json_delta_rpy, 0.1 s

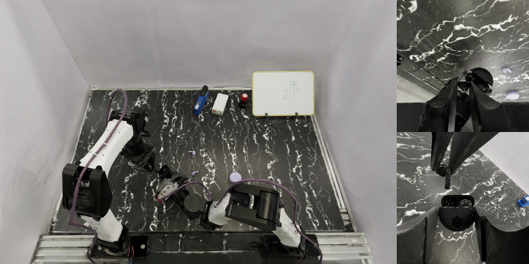R 238 149 103, 74 67 5, 57 -67 47, 49. L 258 209 132, -12 -1 -99, 85 -52 -9, 16. Camera -123 31 975, 53 -1 -84, -1 -100 0

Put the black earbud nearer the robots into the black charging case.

{"right": {"position": {"x": -1.0, "y": 0.7, "z": 0.0}, "rotation": {"roll": 0.0, "pitch": 0.0, "yaw": -0.4}, "grip": 0.42}, "left": {"position": {"x": -0.3, "y": -0.5, "z": -0.8}, "grip": 0.12}}
